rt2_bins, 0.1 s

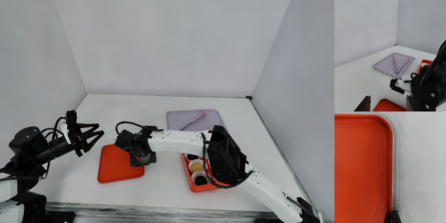R 255 100 16, 39 9 -92, 21 -98 -1, 1. L 235 244 223, 64 -77 -1, -77 -64 1, 42. Camera -167 -9 655, 76 1 -64, 3 -100 1

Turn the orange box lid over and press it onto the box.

0 128 127 134 133 130 128 255 128 128 128 128 128 128 143
